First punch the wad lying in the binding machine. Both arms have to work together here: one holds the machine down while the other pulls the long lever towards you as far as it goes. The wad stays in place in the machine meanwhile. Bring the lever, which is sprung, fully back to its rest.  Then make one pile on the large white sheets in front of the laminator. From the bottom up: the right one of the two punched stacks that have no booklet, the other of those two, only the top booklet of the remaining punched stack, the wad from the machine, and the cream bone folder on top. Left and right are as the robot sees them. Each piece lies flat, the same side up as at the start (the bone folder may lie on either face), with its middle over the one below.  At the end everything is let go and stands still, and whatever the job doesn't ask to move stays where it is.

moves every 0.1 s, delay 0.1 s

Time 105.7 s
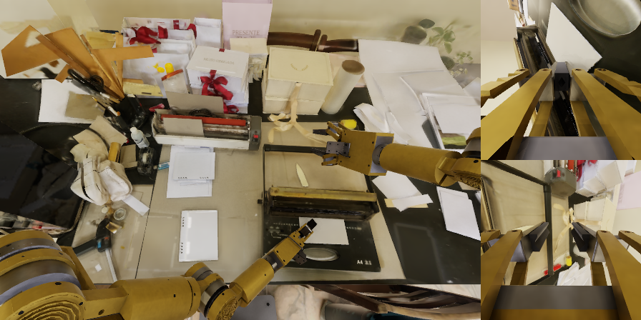C562 R559628334484576563504436577043e638573262 L561667282569552550458585469000e448567239

L500500500
L500500500500500500500
hold
hold
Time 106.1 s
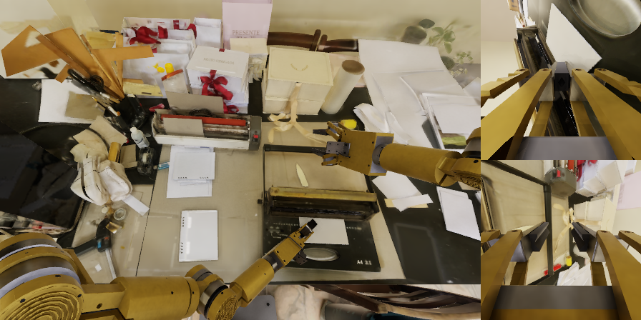C562 R559628334484576563504436577043e638573262 L561667281569552550458585469000e446569240

hold
L500502500
L500504500
L499503497
L497502493e493508504
L496500489e491509505
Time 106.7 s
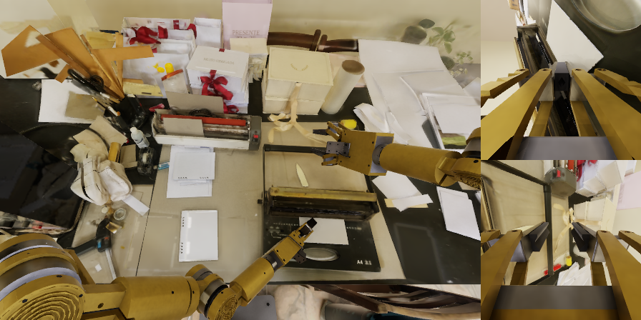C562 R559628334484576563504436577043e638573262 L561666282569551551458586471000e446570240

L495502486
L496502488
L497501489
L496500487e494507502
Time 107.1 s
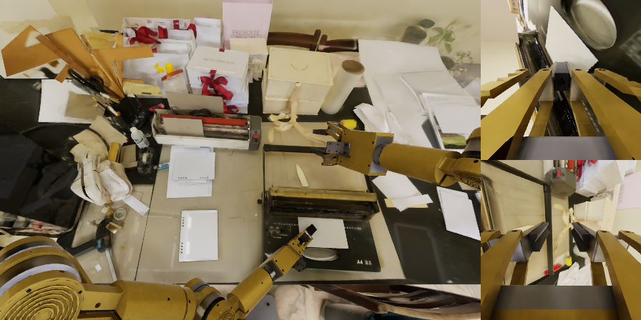C562 R559628334484576563504436577043e638573262 L560666277569551551458586470000e444572241

L496501488e492510503
L495502488
L495501487
L497501488
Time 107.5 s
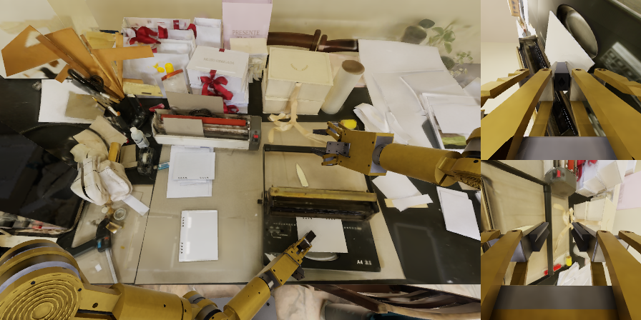C562 R559628334484576563504436577043e638573262 L558666272569551551458586471000e443574242

L497501489e494510501
L496501487e493512502
L495503488
L496501488
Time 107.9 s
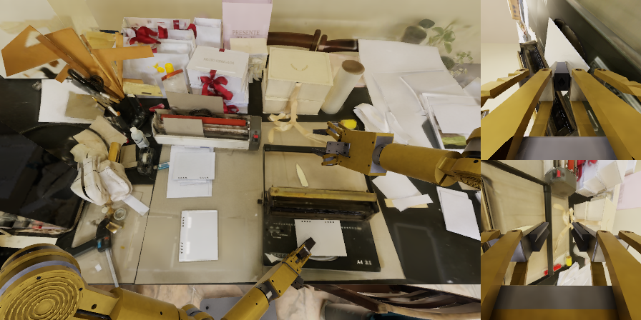C562 R559628334484576563504436577043e638573262 L557667267569551551458586471000e441577242

L496501486
L497501488e495511500
L497501488e493514501
L495502486
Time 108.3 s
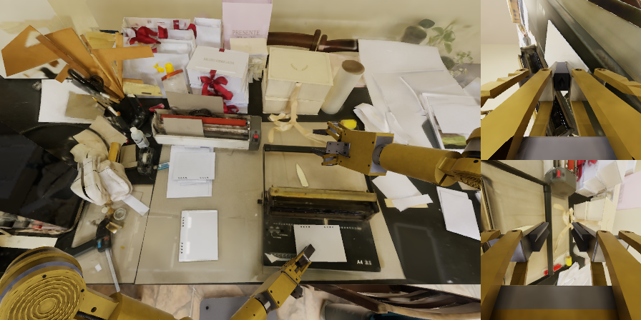C562 R559628334484576563504436577043e638573262 L556667263569551551457586471000e441579242

L496502488
L497501490
L497501491e495510499
L498496494e493508501
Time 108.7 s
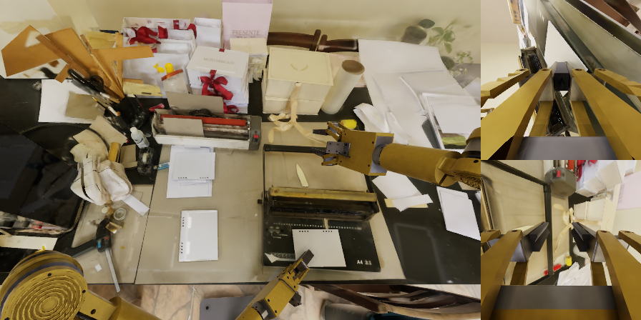C562 R559628334484576563504436577043e638573262 L554667258569551551458586471000e440581242

L499493497
L497491495502500496514
L494493491505500493514
L491499487504500492513
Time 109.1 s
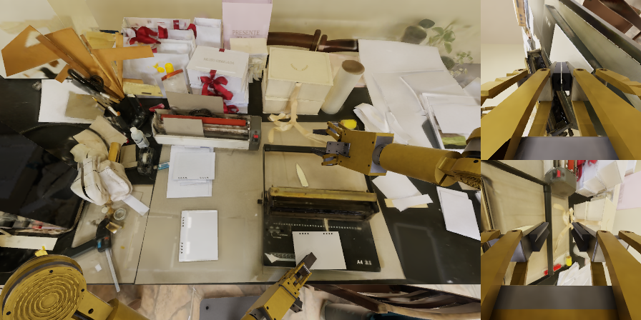C562 R559628334484576563504436577043e638573262 L554663256571547552461588473006e437585241

L492500488503500493500e487531493
L491500489504499493522e487532492
L490500488504499492522
L491500487504500493514
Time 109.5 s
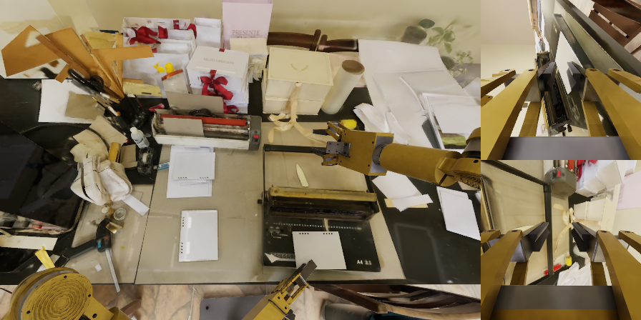C562 R559628334484576563504436577043e638573262 L551661251576535555472594480027e433596239

L492500489504500494500
L493499490504500494500
L493499490504500493500e492523488
L494499491504500494500e491522488
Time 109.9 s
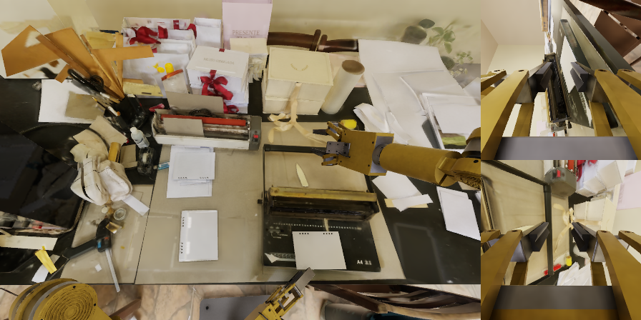C562 R559628334484576563504436577043e638573262 L549659247579523557482597486034e432604235

L493502492503499495500
L494500492503500495500
L496500493502500497500
L497500495501500498500
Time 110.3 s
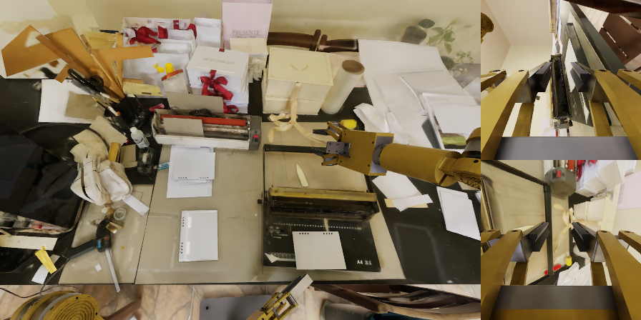C562 R559628334484576563504436577043e638573262 L546658244580514558489599492034e430611230

L497499495501500497500
L496499495502500497500
L497499495
L497500496501500498500e494509495
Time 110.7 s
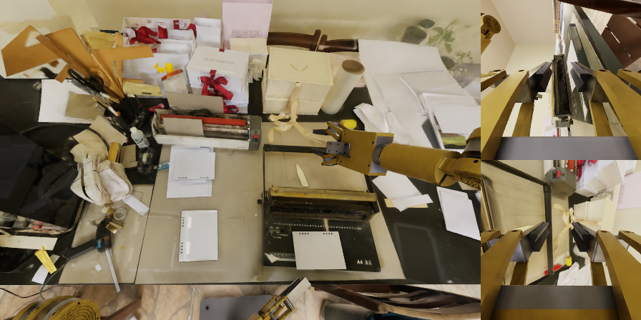C562 R559628334484576563504436577043e638573262 L545658242580509559493600494034e429613228

L498499496e493509494
L497501497501500499500
L497500498501500498500
L498500498
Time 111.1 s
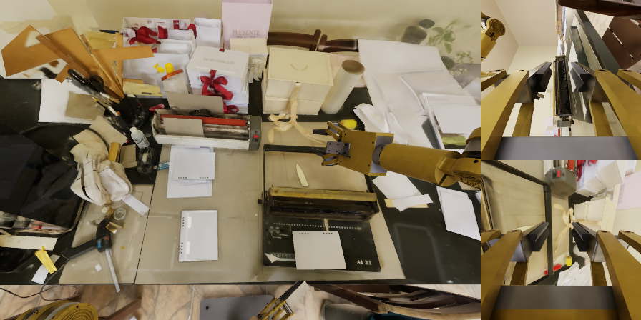C562 R559628334484576563504436577043e638573262 L544657240581506558495600496034e428616227

L498500497
L499499497501500499500
L499499498
L499500498501500499500
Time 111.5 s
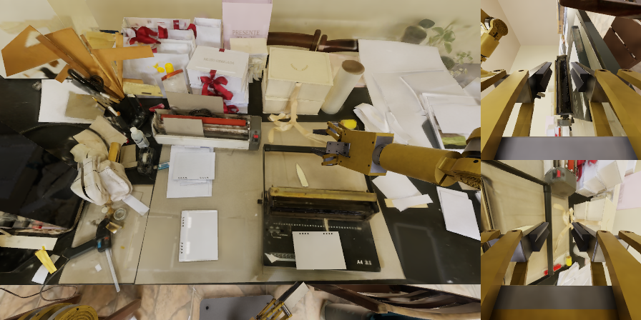C562 R559628334484576563504436577043e638573262 L544657240581504559497600497034e427617226

L498500498
L499497499e495504498
L500494500e494502500
L499497501
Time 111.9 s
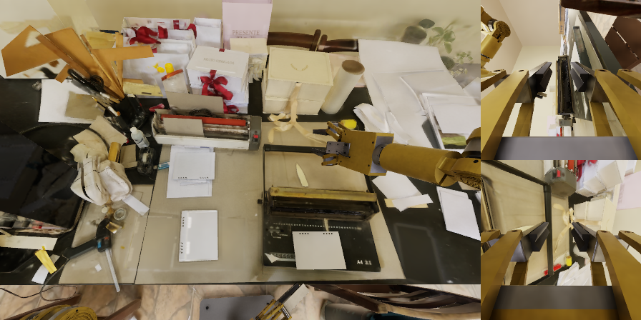C562 R559628334484576563504436577043e638573262 L543656239581503559497600499034e427618225

hold
hold
hold
hold
L500499500500500499466
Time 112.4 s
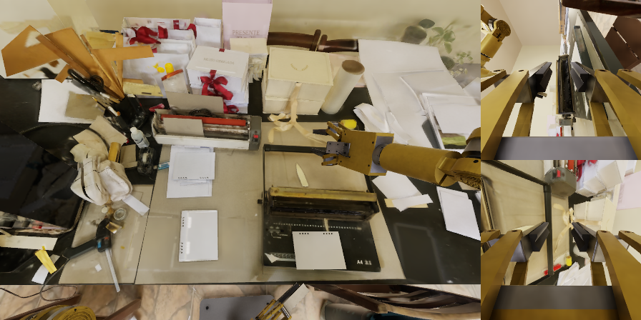C562 R559628334484576563504436577043e638573262 L543656239581503559497600498034e426618225

L500498500500500499466
L500499500500500500478
L500499500
hold
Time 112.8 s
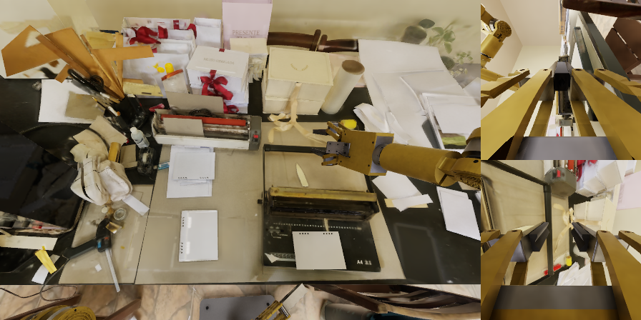C562 R559628334484576563504436577043e638573262 L543655239581503558498600498000e426618225

L500498501
hold
hold
hold
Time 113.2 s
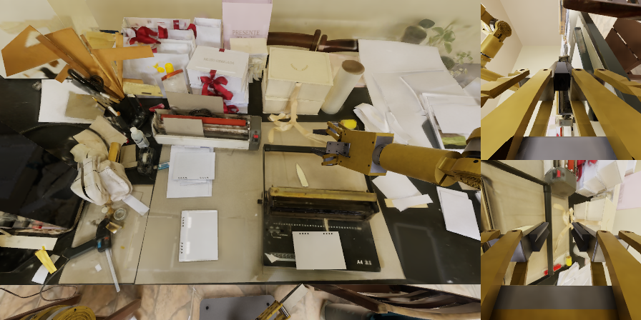C562 R559628334484576563504436577043e638573262 L543655239581503558498600498000e426617226

hold
L503501502499500501500e502497502
L511504508498501503500e508488508
L520505516497502506500e515476516
L527504521496503508500e521463522
L529504525494504510500e525452524
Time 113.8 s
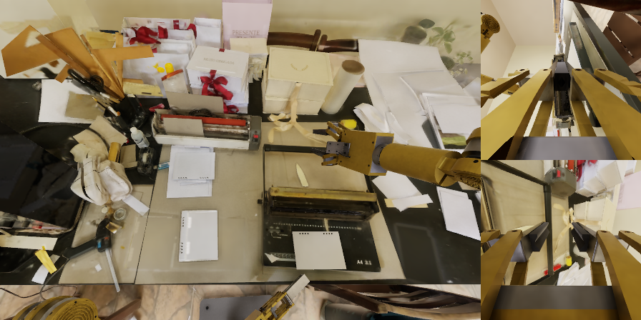C562 R559628334484576563504436577043e638573262 L547658245581511558491599493000e430611230

L527503527494503512500e527443524
L522501528494502513500e528438519
L516500526493501513500e527435513
L508497525493499512500e524436507
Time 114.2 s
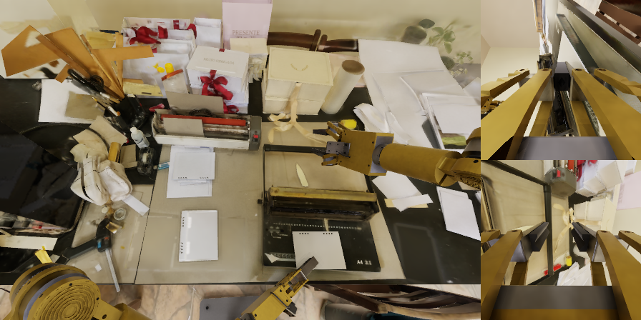C562 R559628334484576563504436577043e638573262 L556663256578533552473594480000e440589238

L501496522495498511500e521442501
L497495518496497509500e517451497
L496494514497497507500e512463496
L498495508498499504500e506477497
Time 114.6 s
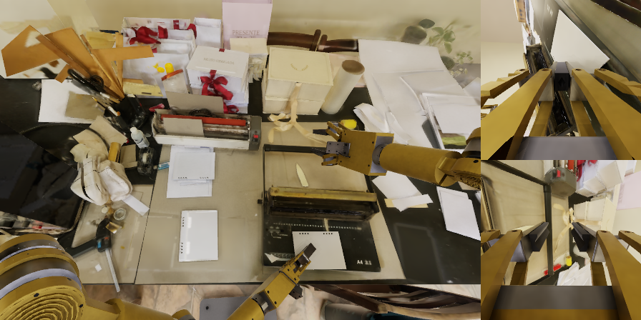C562 R559628334484576563504436577043e638573262 L555663264570550551461587470000e447568240

L500496503e502490499
L500498501
hold
hold
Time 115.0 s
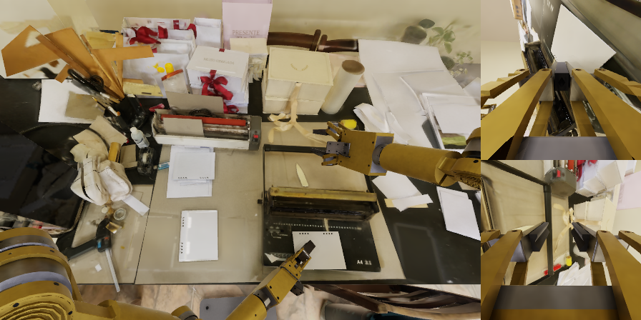C562 R559628334484576563504436577043e638573262 L555662265569552551459585468000e448563240

hold
L500501500
L500502500
L500503500e491515506
L500503500e488519508
L498506499
L499505500
L500502500
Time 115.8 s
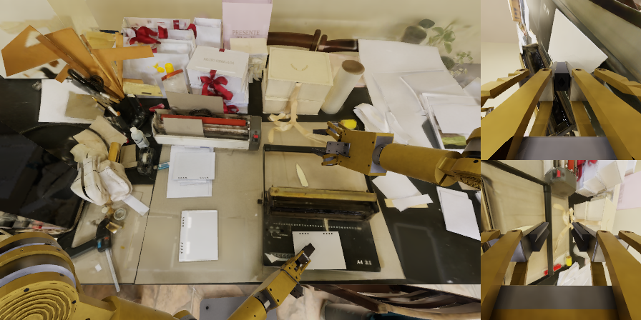C562 R559628334484576563504436577043e638573262 L555664263569553550458585469000e445568241

L499502500e490515504
L500503500e488519505
L498505500
L499504500
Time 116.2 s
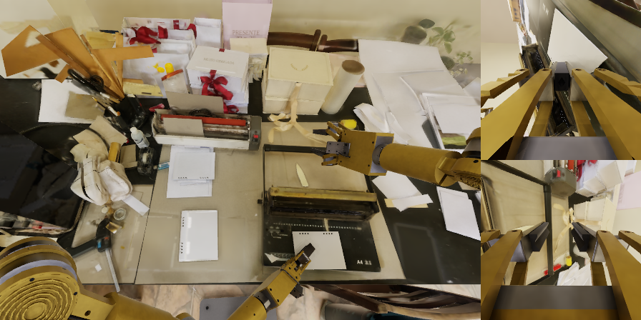C562 R559628334484576563504436577043e638573262 L555665263569553550458585469000e443572242

L500503500
L500503500e493514502
L500502500e491515502
L498504500
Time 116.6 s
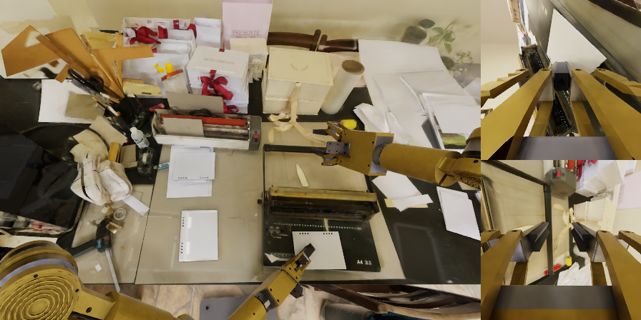C562 R559628334484576563504436577043e638573262 L555665263569553550457585469000e441575242

L499504500
L500503500
L500502500e494511500
L500502500e493513500
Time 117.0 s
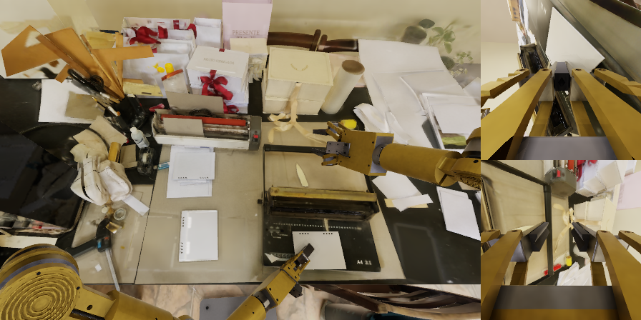C562 R559628334484576563504436577043e638573262 L555666263569552550458585469000e440577242

L499505500
L499504500
L500500500
L500500500
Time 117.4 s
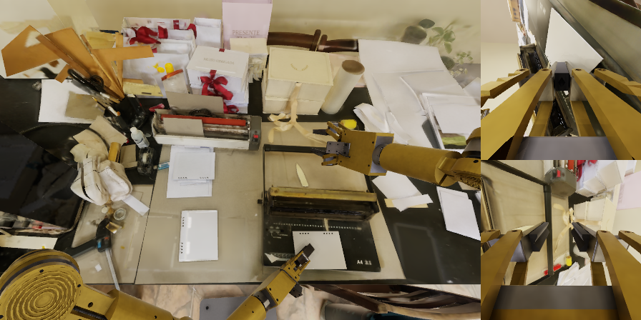C562 R559628334484576563504436577043e638573262 L556667263569552550458585469000e438580243

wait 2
L500502500
L500504500
L497504497
L495502495
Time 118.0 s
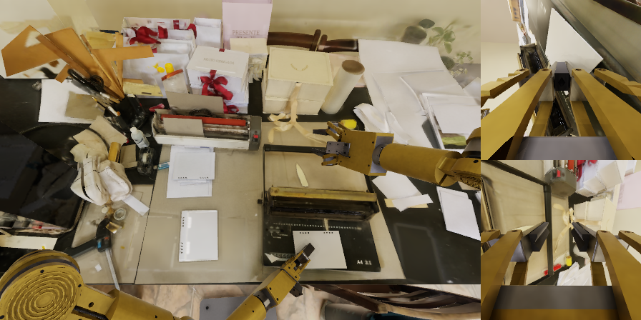C562 R559628334484576563504436577043e638573262 L556667264569552550459586469000e438581243

L492501492e491510502
L490501490e489513502
L492504492
L493503492
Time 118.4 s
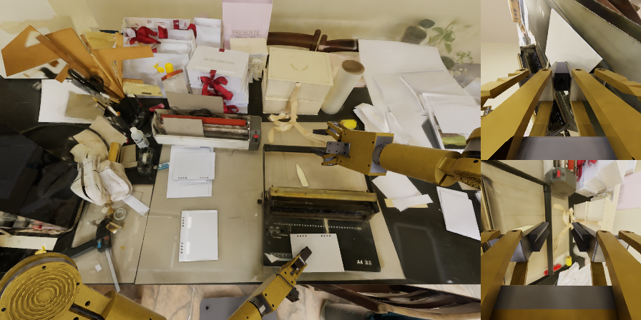C562 R559628334484576563504436577043e638573262 L553667261569552550459586469000e436584243

L491501490
L493501492
L495502494
L494501495e493509500
